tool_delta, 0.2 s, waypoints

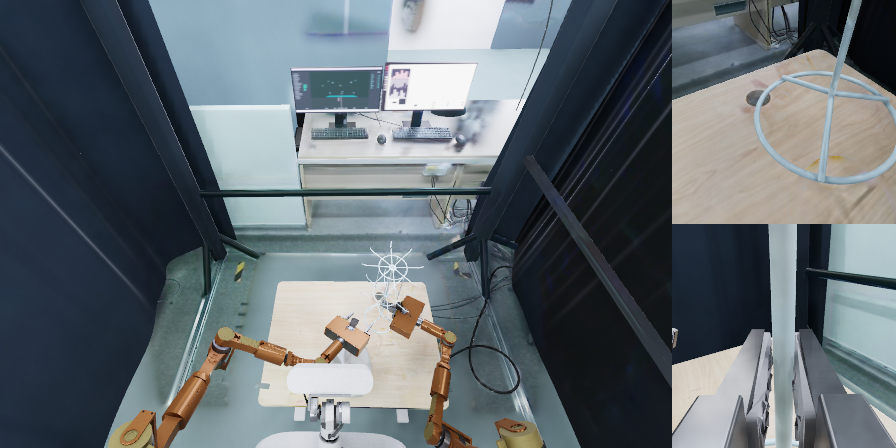R 179 1188 637, -85 2 53, 53 3 84, 6. L 80 1215 577, 55 37 75, 81 -3 -59, 84. Camera 1450, -1 73 68, 100 2 0

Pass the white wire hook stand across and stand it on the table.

R521495524504500500494 L527497515486504508501
